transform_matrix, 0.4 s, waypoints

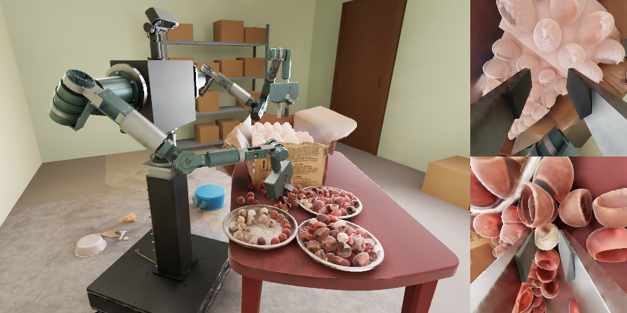R 524 79 28, 14 35 -93, -27 -89 -38, 26. L 450 374 327, 0 0 -100, -58 -82 0, 40. Camera 672 -925 578, -32 88 -34, 94 34 0
right matrix: 0.952 -0.272 0.139 0.524 -0.304 -0.886 0.350 0.079 0.028 -0.376 -0.926 0.028; gripper: 0.026
left matrix: 0.817 -0.577 -0.003 0.450 -0.577 -0.817 0.001 0.374 -0.003 0.001 -1.000 0.327; gripper: 0.040

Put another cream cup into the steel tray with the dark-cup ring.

right matrix: 0.952 -0.275 0.138 0.522 -0.306 -0.889 0.340 0.074 0.029 -0.366 -0.930 0.042; gripper: 0.023
left matrix: 0.823 -0.569 -0.001 0.450 -0.569 -0.823 0.004 0.374 -0.003 -0.003 -1.000 0.327
